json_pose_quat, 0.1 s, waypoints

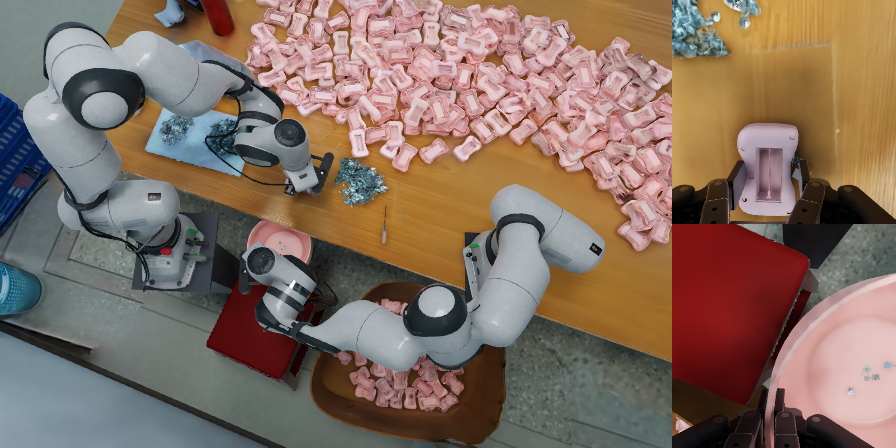R -95 162 -106, 0 0 -100, 100 6 0, 9. L 184 111 20, 1 1 -100, -96 30 0, 49. Camera -248 -21 1293, 24 1 -97, 5 -100 0
{"right": {"position": [-0.095, 0.162, -0.106], "rotation": [0.001, -0.687, -0.726, 0.001], "gripper": 0.009}, "left": {"position": [0.184, 0.111, 0.020], "rotation": [0.006, -0.593, 0.805, 0.004], "gripper": 0.049}}

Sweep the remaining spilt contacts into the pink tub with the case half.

{"right": {"rotation": [0.000, -0.688, -0.726, 0.001], "gripper": 0.000}, "left": {"position": [0.143, 0.121, 0.022], "rotation": [0.000, -0.600, 0.800, -0.001], "gripper": 0.048}}
